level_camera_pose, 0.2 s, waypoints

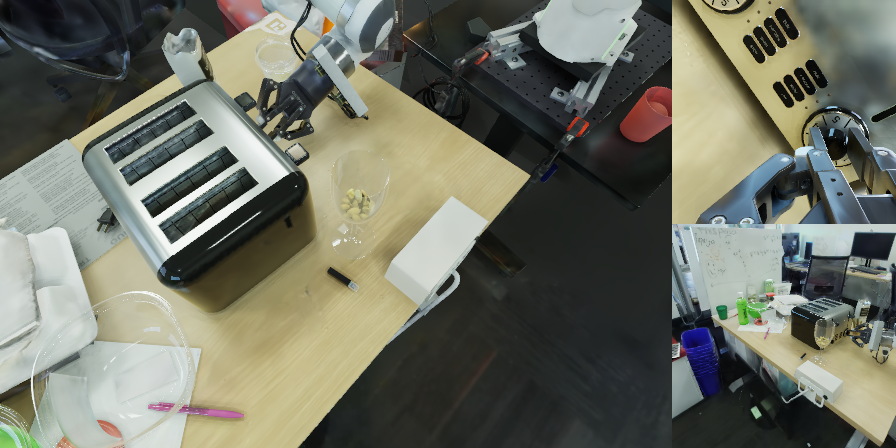R -137 573 475, -67 28 -69, -58 -78 24, 23. Camera 632, 1 89 46, 100 -1 0
R466643369433528431442422524023

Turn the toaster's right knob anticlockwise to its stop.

R466644369434532432465407489000
